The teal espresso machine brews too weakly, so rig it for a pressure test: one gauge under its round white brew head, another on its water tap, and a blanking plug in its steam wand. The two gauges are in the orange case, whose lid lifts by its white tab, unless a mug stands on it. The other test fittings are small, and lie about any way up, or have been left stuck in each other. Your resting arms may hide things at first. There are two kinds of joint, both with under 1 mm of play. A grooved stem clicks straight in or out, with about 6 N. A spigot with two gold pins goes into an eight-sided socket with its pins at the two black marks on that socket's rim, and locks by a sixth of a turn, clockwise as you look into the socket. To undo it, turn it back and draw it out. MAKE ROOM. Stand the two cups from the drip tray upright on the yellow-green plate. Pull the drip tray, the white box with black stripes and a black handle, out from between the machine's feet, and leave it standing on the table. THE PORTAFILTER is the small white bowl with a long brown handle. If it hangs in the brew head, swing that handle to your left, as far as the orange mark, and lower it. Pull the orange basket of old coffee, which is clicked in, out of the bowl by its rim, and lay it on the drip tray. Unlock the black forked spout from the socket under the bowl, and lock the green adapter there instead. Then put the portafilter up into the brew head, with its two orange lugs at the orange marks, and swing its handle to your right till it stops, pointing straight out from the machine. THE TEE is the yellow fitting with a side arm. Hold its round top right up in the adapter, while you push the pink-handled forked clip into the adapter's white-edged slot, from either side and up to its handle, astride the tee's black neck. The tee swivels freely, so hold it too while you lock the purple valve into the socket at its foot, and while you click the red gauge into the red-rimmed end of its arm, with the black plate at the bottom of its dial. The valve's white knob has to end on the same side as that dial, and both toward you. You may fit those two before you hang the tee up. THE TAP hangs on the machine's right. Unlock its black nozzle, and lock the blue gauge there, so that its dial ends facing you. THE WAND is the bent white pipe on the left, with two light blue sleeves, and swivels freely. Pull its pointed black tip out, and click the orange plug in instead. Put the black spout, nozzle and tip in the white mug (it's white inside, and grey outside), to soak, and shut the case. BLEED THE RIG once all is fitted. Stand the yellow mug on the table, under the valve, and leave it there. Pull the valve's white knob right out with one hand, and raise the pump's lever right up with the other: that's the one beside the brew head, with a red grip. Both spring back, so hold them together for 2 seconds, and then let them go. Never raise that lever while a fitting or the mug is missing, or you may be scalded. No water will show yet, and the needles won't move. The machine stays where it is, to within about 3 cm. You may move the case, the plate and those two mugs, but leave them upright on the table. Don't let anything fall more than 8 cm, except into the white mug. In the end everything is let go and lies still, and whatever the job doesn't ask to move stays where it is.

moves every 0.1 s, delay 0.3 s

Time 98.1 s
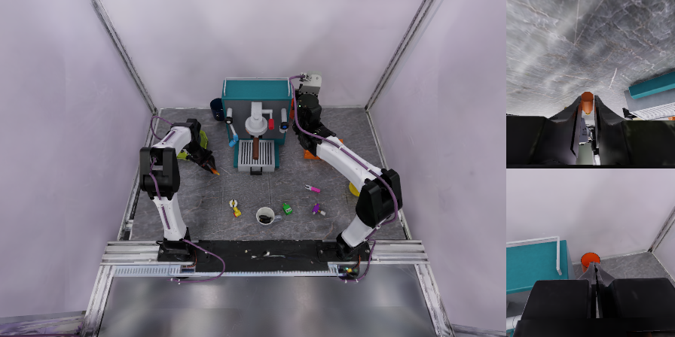C560 R544650417520498598598498480000 L449726379523597495557491582015

L520473517481457471490
L520475516478458470490
L519474517477459470490
L520471519482467474490
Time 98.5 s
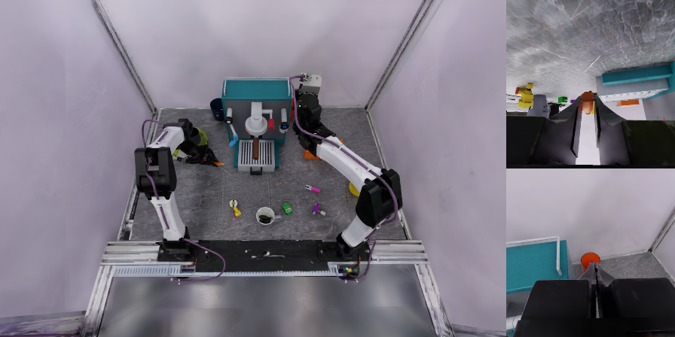C560 R544650417520498598598498480000 L454721383545589497518494598015

L521469519486475479490
L517472515492484485490
L512477511496490490490
L508480508499494493490
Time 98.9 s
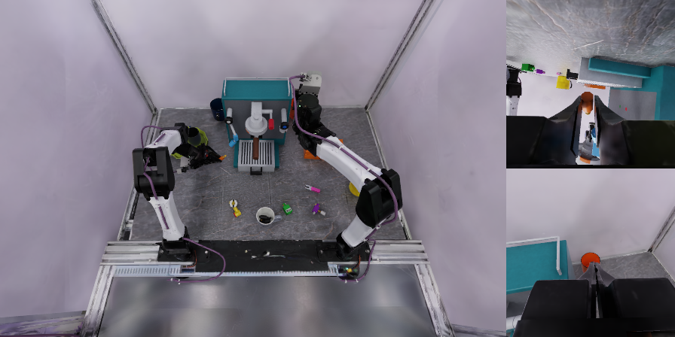C560 R544650417520498598598498480000 L458718386564577500484513598015

L507482506501497494490
L506482505502498495490
L506483504502498495490
L505484504502499496490
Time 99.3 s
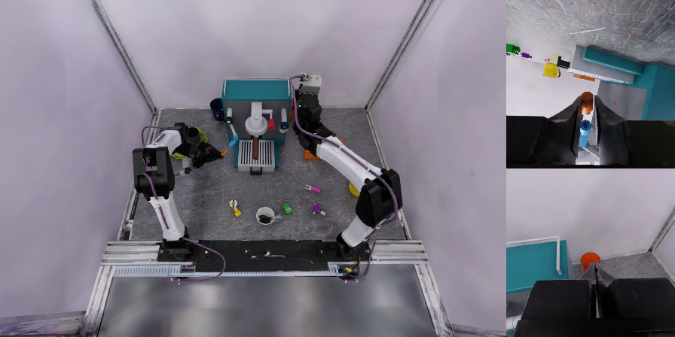C560 R544650417520498598598498480000 L459716389568573502475521595015

L504486504503499497490
L502491503
L501496501
hold
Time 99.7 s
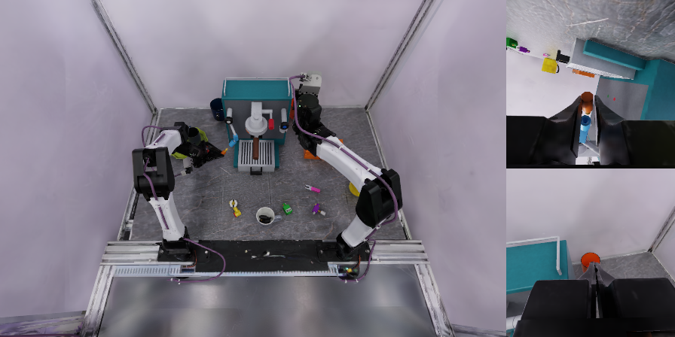C560 R544650417520498598598498480000 L460713389571571503474522594015

hold
L499502500
L499502500
L499502500
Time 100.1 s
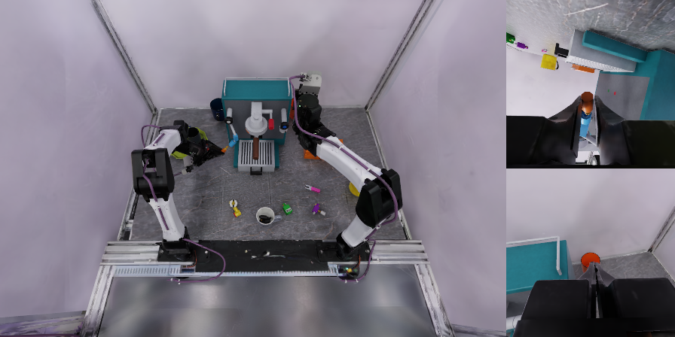C560 R544650417520498598598498480000 L461711390572570505474520594015

L499502500
L500502500
L499502500
L500502500
L500502500
L500502500
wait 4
L502502498
L505502497
L505502497
L503502497
L500502496
L501500497
L502498498
L502498498
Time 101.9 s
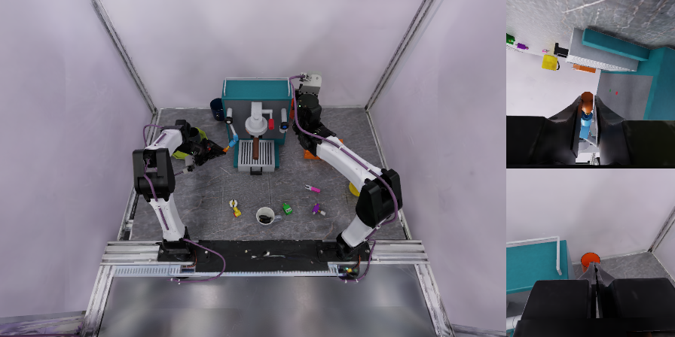C560 R544650417520498598598498480000 L463711390572569505475519595015

L501498498
L500498498
L499498498
L499498498
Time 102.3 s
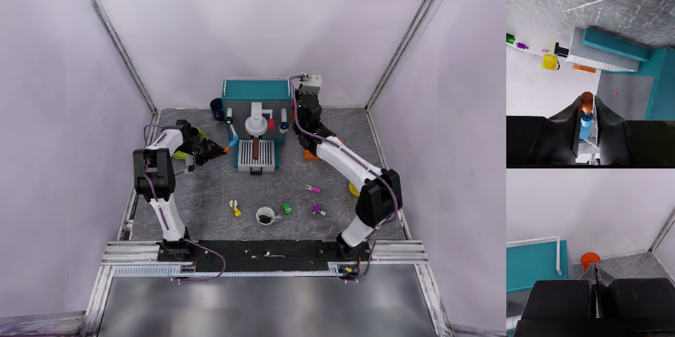C560 R544650417520498598598498480000 L463711390572569504475519595015

L499498498
L500499498
L500501498
L500503498
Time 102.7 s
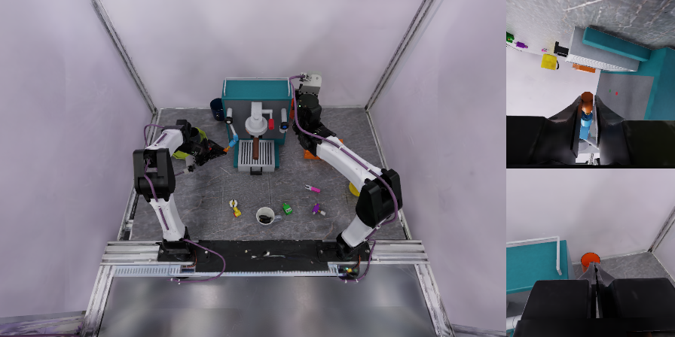C560 R544650417520498598598498480000 L463710390572569505474520595015

L500504498
L500504498
L500503498
L500502499
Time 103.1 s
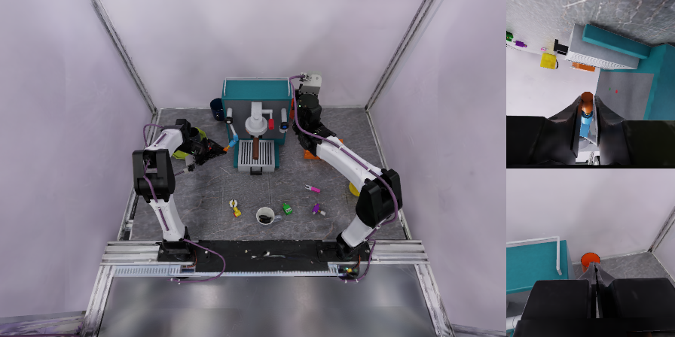C560 R544650417520498598598498480000 L463709390572569505474520595015

hold
hold
hold
L501499500
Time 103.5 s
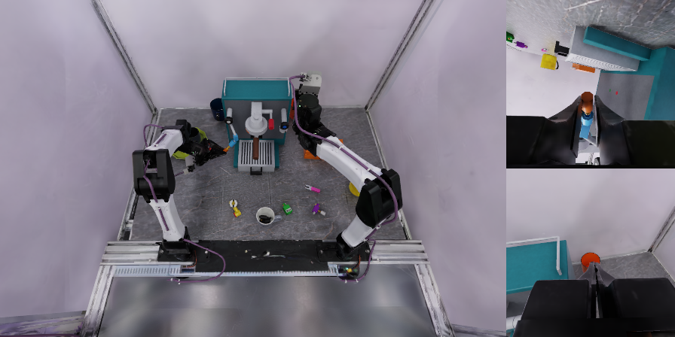C560 R544650417520498598598498480000 L463710390571570505474520594015

L502497501
L503496501
L504495502
L503495502
L501495503
L500495503
L499495503
L500495503
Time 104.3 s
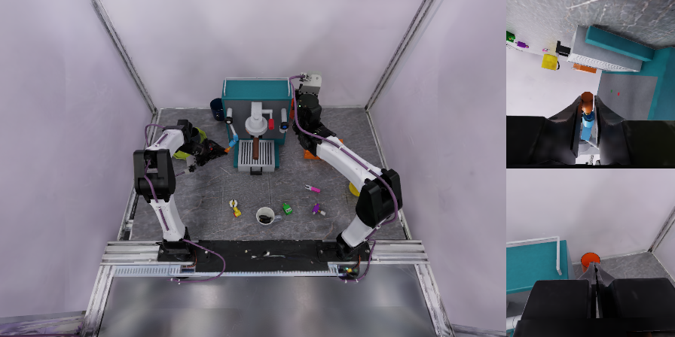C560 R544650417520498598598498480000 L464710389571570504475521594015

L500495503
L499495504
L500495503
L500496503
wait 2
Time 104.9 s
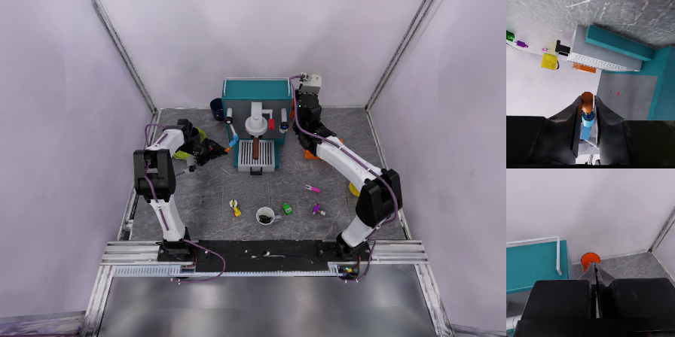C560 R544650417520498598598498480000 L465710390571570504474521594015

L502497501
L503495502501500499490
L505494502
L506493502502501499490
L507492502
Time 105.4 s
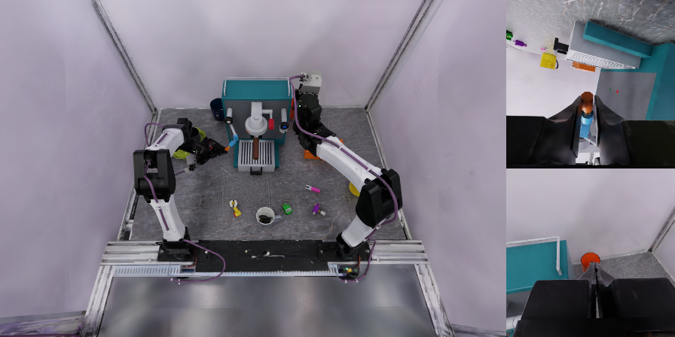C560 R544650417520498598598498480000 L465709390571570505474520594015

L507491502502501498490
L507490502502501498490
L507489502502501497490
L508488503503501497490
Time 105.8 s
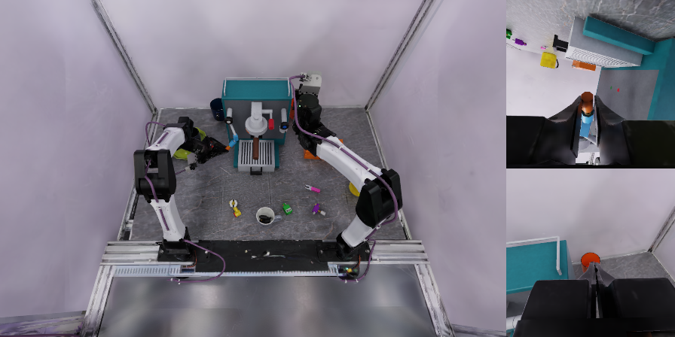C560 R544650417520498598598498480000 L466708391571570505474520595015

L509486503503502497490
L511484504504502497490
L510485504504502497490
L509486503504502494490
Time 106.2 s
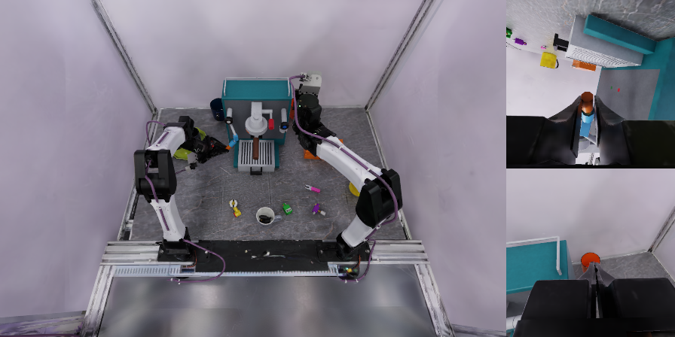C560 R544650417520498598598498480000 L466707391571570504474520594015

L509486504505501492490
L510486503505501492490
L510486503505502493490
L510486503505502493490
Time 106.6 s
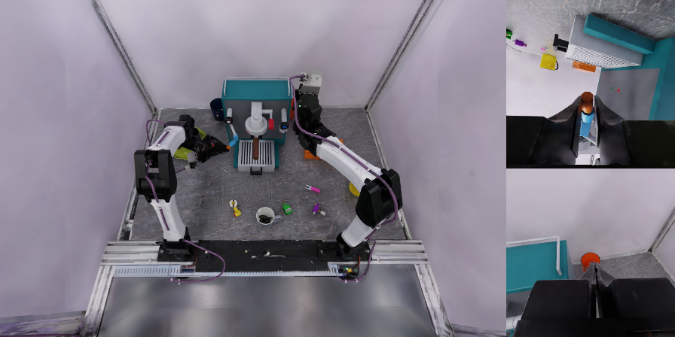C560 R544650417520498598598498480000 L466707391570572504474520594015

L510486503505502493490
L510486503505502493490
L510486503505502493490
L510487503505502493490
L509487503504501493490
L506490501503501495490
L506490501503501495490
L506490501503501495524
L506490501503501495524
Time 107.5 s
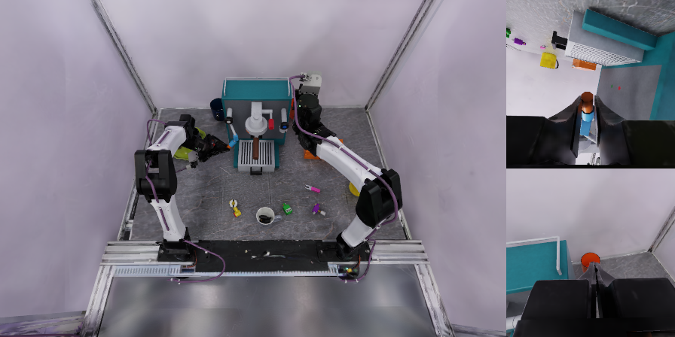C560 R544650417520498598598498480000 L467706392570571505475519595015

L506490501503501495522
L498501499
L492513500495498503500
L491517499494498505500
L493516499495498505500
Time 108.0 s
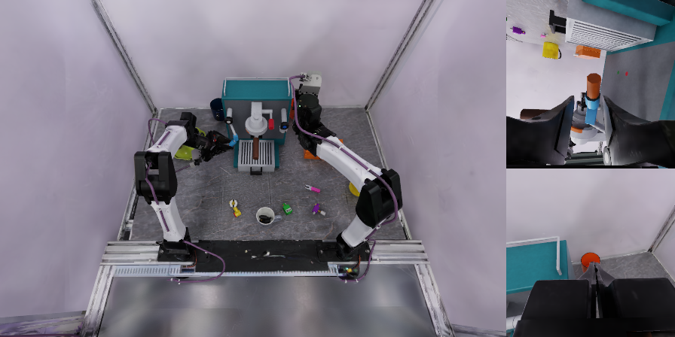C560 R544650417520498598598498480000 L471700392576564507479514597038

L493516498495499504500
L493516499495499504500
L494514498495499504500
L496510498497499503500
L498504498
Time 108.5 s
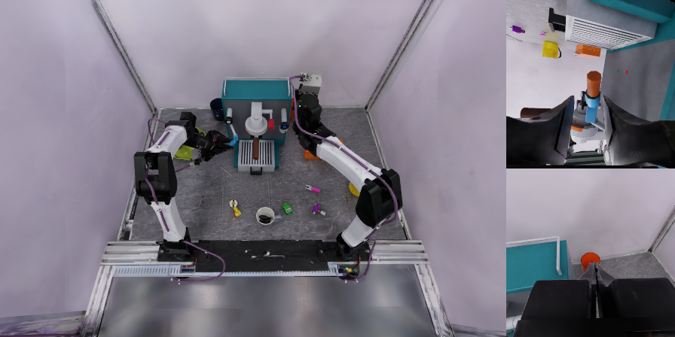C560 R544650417520498598598498480000 L471700392576564507478514597038

hold
hold
hold
L501498499
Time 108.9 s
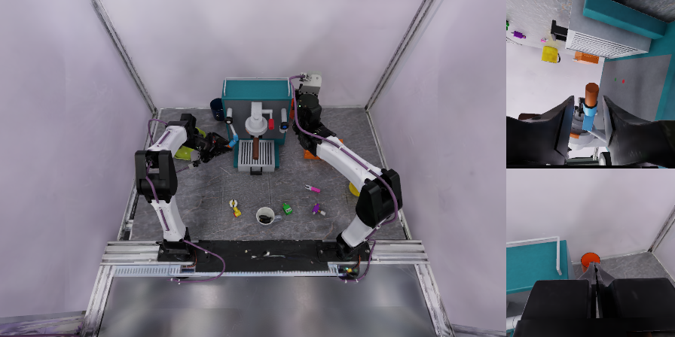C560 R544650417520498598598498480000 L470703392574567506477517596038

L501497500
L501497501
L501496501
L501496501
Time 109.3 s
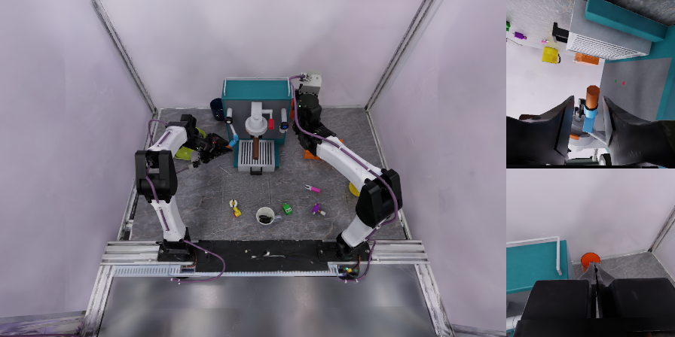C560 R544650417520498598598498480000 L469704391574567505477518596038

L501496501
L501496501
L501496501
L501496501
L500497501
L500498501
L500499500
L500499500
hold
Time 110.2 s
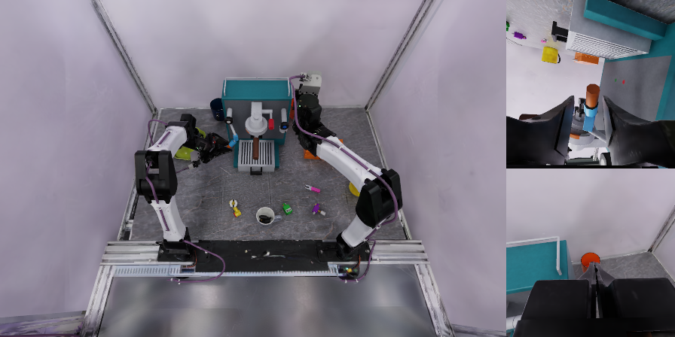C560 R544650417520498598598498480000 L469703391574567506477517596038

R505513494498499500540 L497493500
R510526488496499500540 L493487500
R515539483494498499540 L489481500
R511530486496498500518 L490481501
R512528488498497502515 L491480500
R511529488498497503507 L493482497
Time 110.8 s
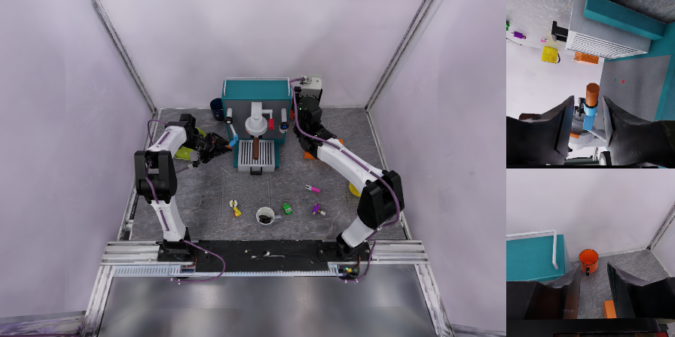C560 R545654415520500598598496480040 L469703392574567506476518596038

R513539484497496502500 L492482496
R509529489498497503500 L494485497
R508528489498497503500 L496489497
R509528489498497504500 L499492497
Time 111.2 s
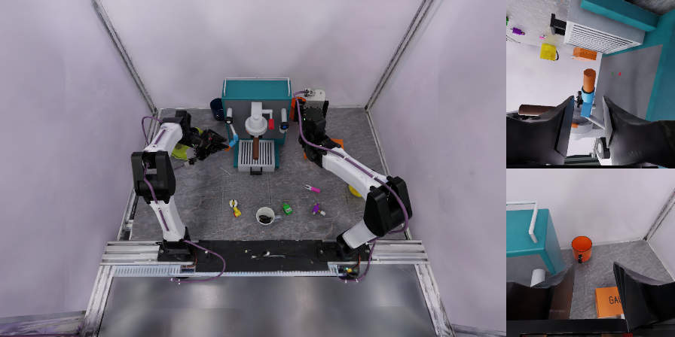C560 R551666409519507598598492481056 L465698393574567507475517595038

R513537484497497504500 L500494497
R510529488498497503500 L500493498
R509529488498497504500 L500493499
R508530488498497504500 L500494499
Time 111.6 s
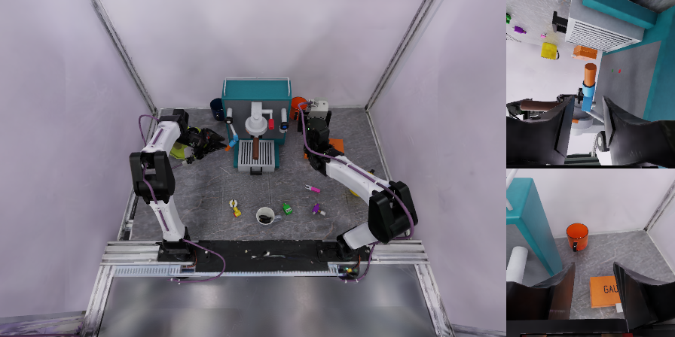C560 R554674405518511598598492483056 L464697392574567506475518595038

R512538484496497504500 L500496500
R510530488497497504500
R509529489497497505500
R509530488497497505500
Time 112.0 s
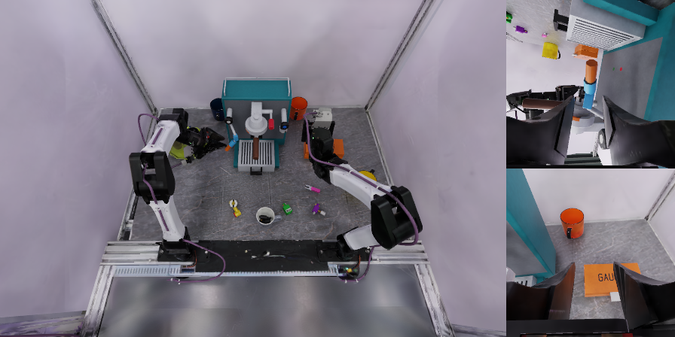C560 R559684401516516597598491485056 L464696392574567506476517596038

R512538484496497505500
R509531488497498504500
R509530488497498505500
R508530488498497506500
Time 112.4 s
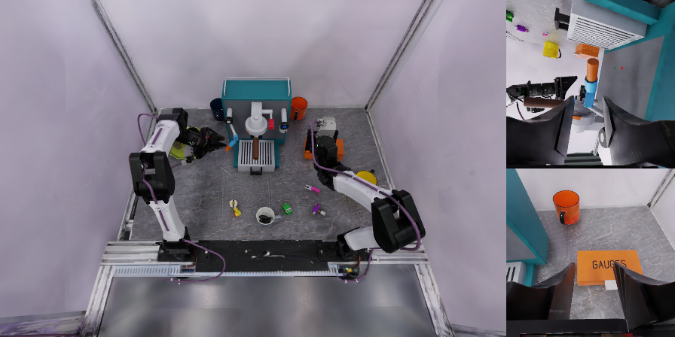C560 R563694396515522597599492487056 L464695392574567506477517596038

R511536485496498506500
R509531487497498505500
R506524491498498505500
R504520493499498505500
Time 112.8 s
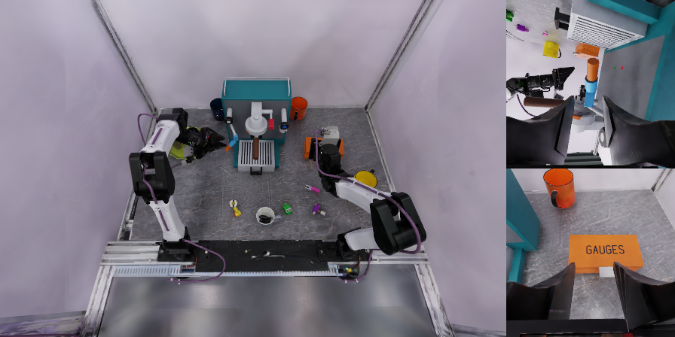C560 R567704392514527595599493488056 L464695392574567506477517596038

R505520492499498505500
R504521492498498504500
R503519493498498504500
R501516495499499504500
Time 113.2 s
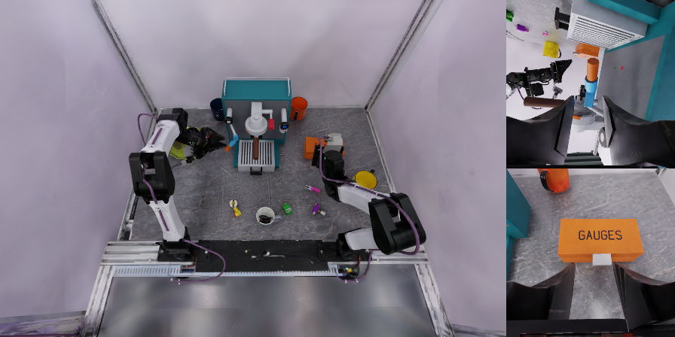C560 R571711388512532594599495489056 L464695392574567506477517596038

R501516495499499504500
R501517495498499503500
R502518495498499503500
R503519494497499503500
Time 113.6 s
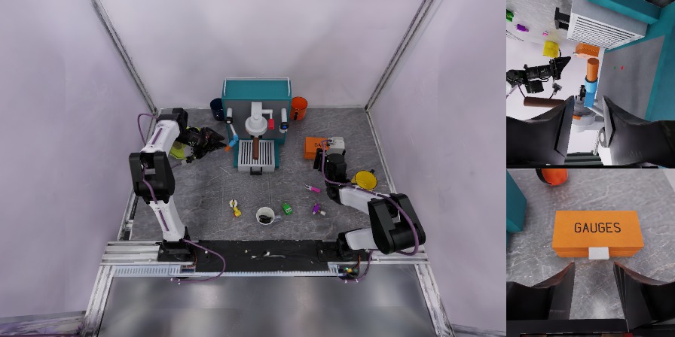C560 R572714387511533594599496490056 L464695392574567506477517596038

R502517495498499503500
R500514496498500502500
R499512497
R498511497
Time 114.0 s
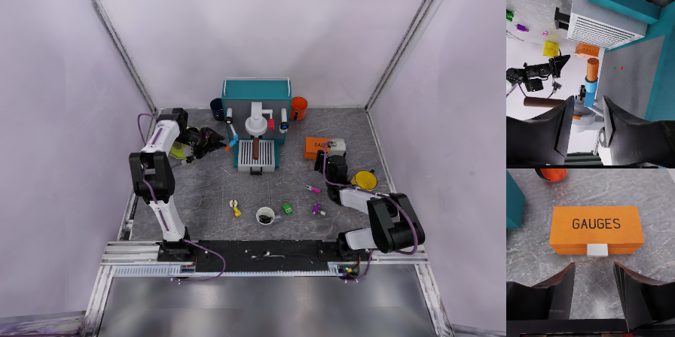C560 R573716386510534594599497490056 L464695392574567506477517596038

R499511497
R499511497
R499510497
R500506498
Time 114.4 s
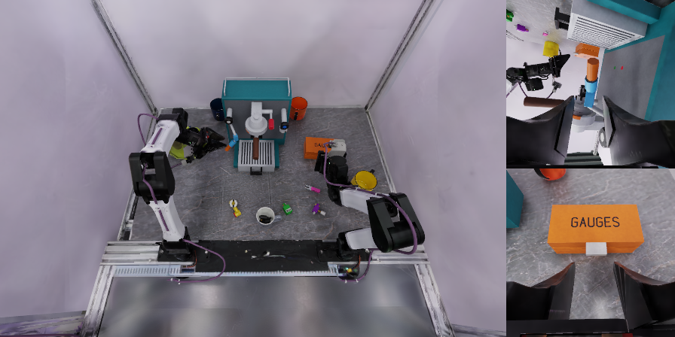C560 R574717386510534594599498490056 L464695392574567506477517596038

R499501500
hold
hold
hold
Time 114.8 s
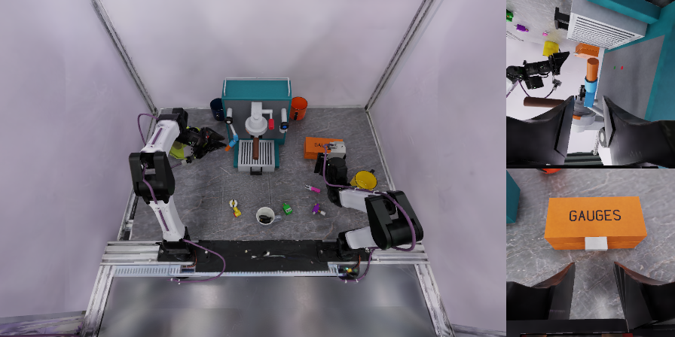C560 R574719385510536593599499490056 L464695392574567506477517596038

R504503508
R507505514
R508506519
R507499522
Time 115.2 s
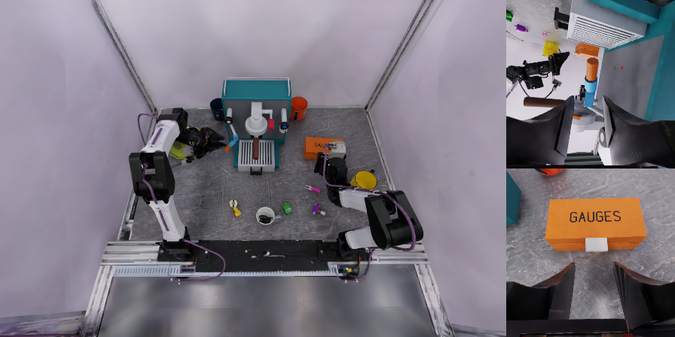C560 R573719385510535593599499489056 L464695392574567506477517596038

R502488521506498500500
R499485521507498500500
R499486519506498500500
R500489520504499499500
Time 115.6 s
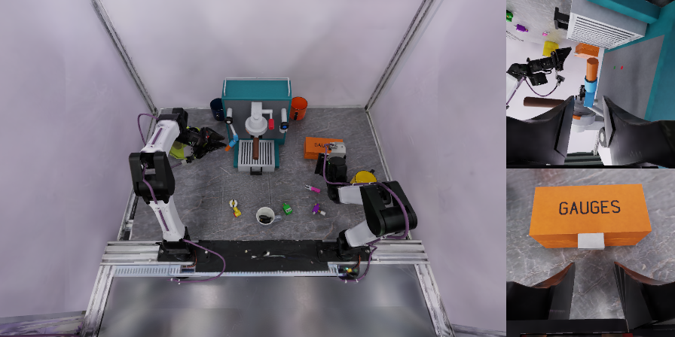C560 R576726387511540591599499488056 L464695392574567506477517596038

R501489520504499499500
R501489519504499499500
R501490518504499499500
R501490515504499498500
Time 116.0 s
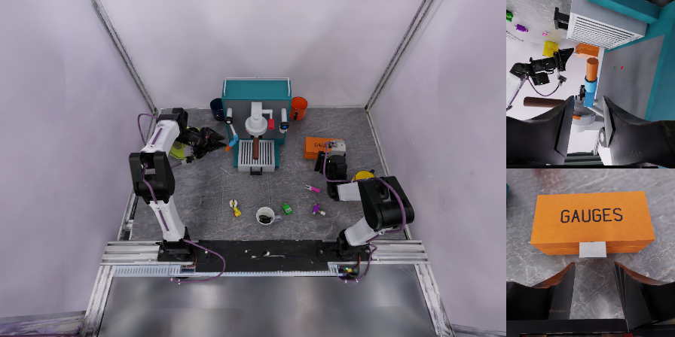C560 R576725390510538592599501489056 L464695392574567506477517596038

R500488513504499498500
R500487511504499498500
R500487510503499498500
R500487510503499498500
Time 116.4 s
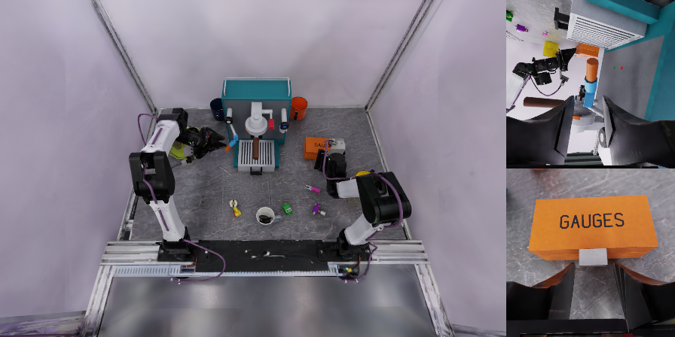C560 R576726392510538592599501489056 L464695392574567506477517596038

R500487510503499498500
R500490508
R501495503
hold
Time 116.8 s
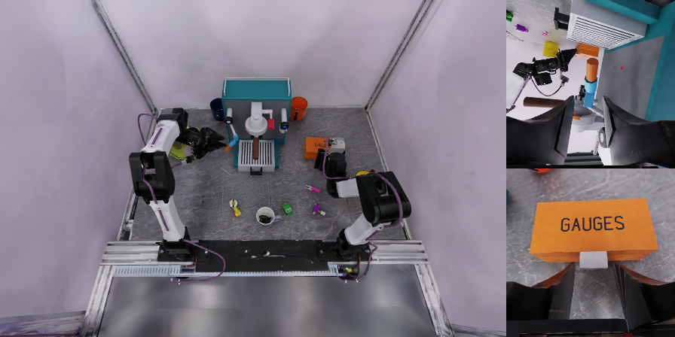C560 R576725394510536593599501489056 L464695392574567506477517596038

hold
hold
R500500499500500501475
R500500499500500501475
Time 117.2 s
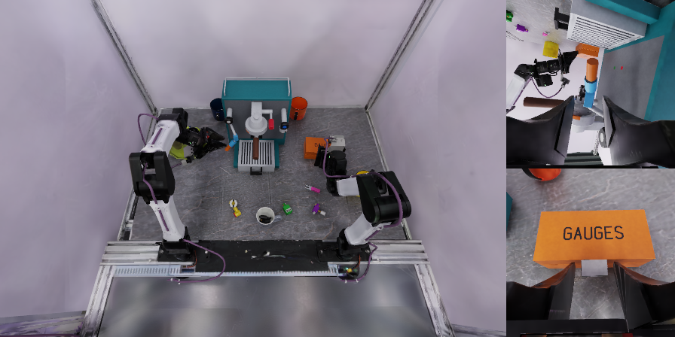C560 R576723395510535593599500490056 L464695392574567506477517596038

R500500500500500501482
R500500499500500500495
R499500499500500500495
R500500499500500500495
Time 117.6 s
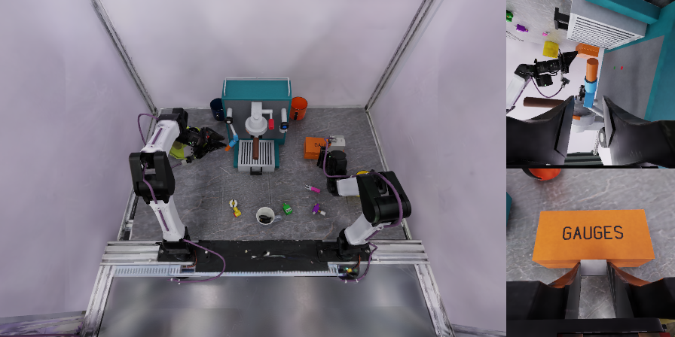C560 R576723395509535593600499490036 L464695392574567506477517596038

R500500500500500500505
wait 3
R500490504496500501500
R500479508492500501500
R501471513489500501500
R501465518489500501500
R501465522489500501500
R501467524489500502500
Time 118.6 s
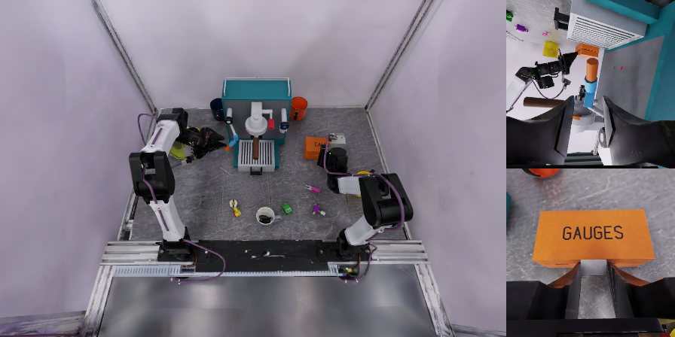C560 R576721396509540591600499490036 L464695392574567506477517596038

R502472527489500502500
R502479529488501502500
R502487531487501502500
R502490533487500501500
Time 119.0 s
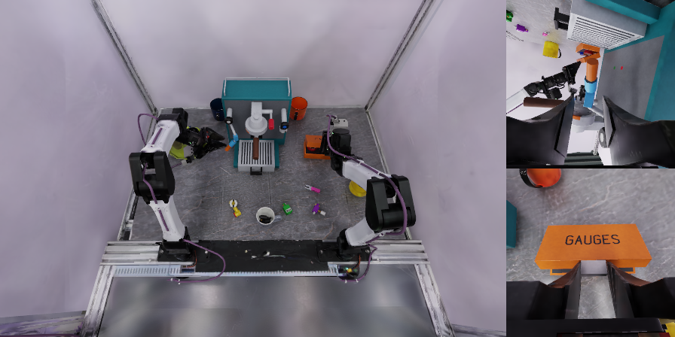C560 R577710402509551586600499490036 L464695392574567506477517596038

R502494534487500502500
R502497535487500502500
R501500525491500501500
R500504523492501501500
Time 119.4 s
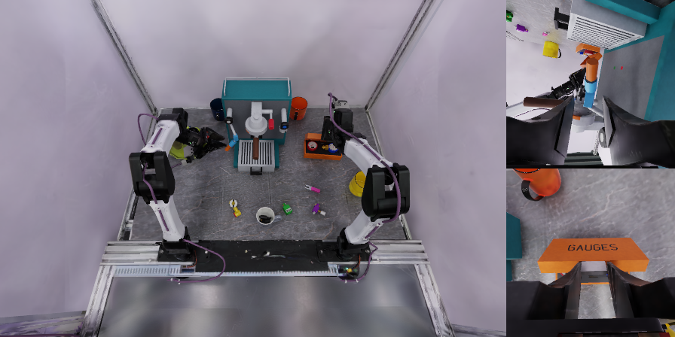C560 R578704412508561578600499490036 L464695392574567506477517596038

R500506520493501501500
R500506523493501501500
R500506519495500501500
R499507516496500500500
